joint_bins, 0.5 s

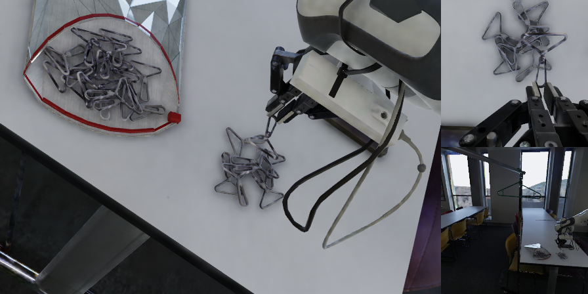R joints -24 46 -3 -82 5 129 6, 655 -312 88, 1 2 -100, 56 83 2, 12. Camera 302 210 696, 38 -52 -76, -22 -85 47

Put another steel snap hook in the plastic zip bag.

127 128 129 128 127 128 127 0
